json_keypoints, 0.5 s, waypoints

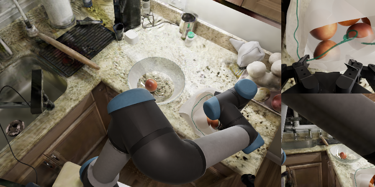R 540 -297 71, 0 0 -100, 100 4 0, 76. Camera 20 -93 1010, 48 18 -86, 36 -93 0
{"arm": {"points": [539.4, -297.5, 191.0, 491.9, -299.3, 70.9, 587.7, -295.4, 71.2]}}

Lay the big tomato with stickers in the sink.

{"arm": {"points": [537.6, -296.8, 154.3, 490.0, -298.5, 34.2, 585.7, -294.7, 34.5]}}
